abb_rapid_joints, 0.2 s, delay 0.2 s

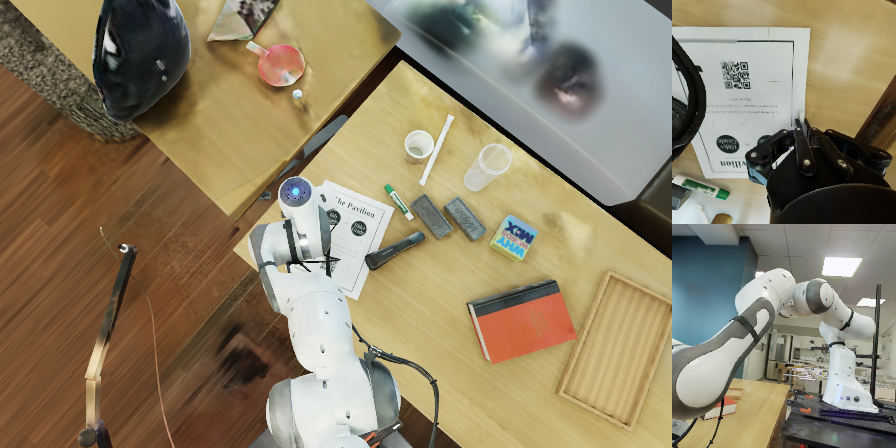R joints 55 69 1 -69 -2 138 34, 415 607 6, 1 0 -100, -37 93 0, 9. Camera 279 351 1341, 14 14 -98, 71 -71 0
MoveAbsJ [54.8,69.1,1.2,-69.0,-2.4,137.8,33.8], vmax, fine, tool0;
g_MoveTo 8.5;

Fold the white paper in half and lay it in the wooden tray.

MoveAbsJ [56.5,65.6,1.3,-74.0,-2.3,138.9,35.6], vmax, fine, tool0;
g_MoveTo 0.3;
